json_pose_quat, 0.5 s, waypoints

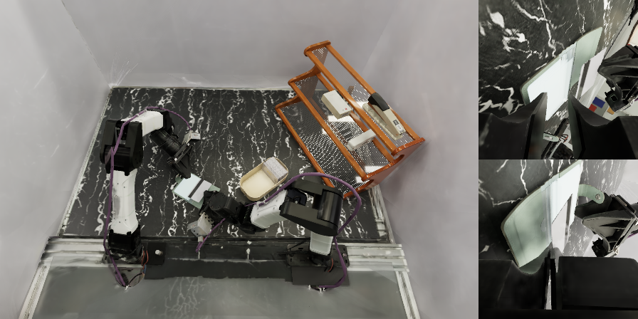R 196 79 42, 43 73 -53, 27 46 85, 1. L 286 155 31, -41 -69 -60, -27 -54 80, 22. Camera -179 -40 931, 51 0 -86, 1 -100 1
{"right": {"position": [0.196, 0.079, 0.042], "rotation": [0.127, 0.232, 0.844, 0.467], "gripper": 0.001}, "left": {"position": [0.286, 0.155, 0.031], "rotation": [0.428, 0.867, -0.221, -0.127], "gripper": 0.022}}

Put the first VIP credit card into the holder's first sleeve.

{"right": {"position": [0.194, 0.074, 0.030], "rotation": [0.124, 0.234, 0.853, 0.450], "gripper": 0.000}, "left": {"position": [0.290, 0.161, 0.028], "rotation": [0.410, 0.873, -0.234, -0.122]}}
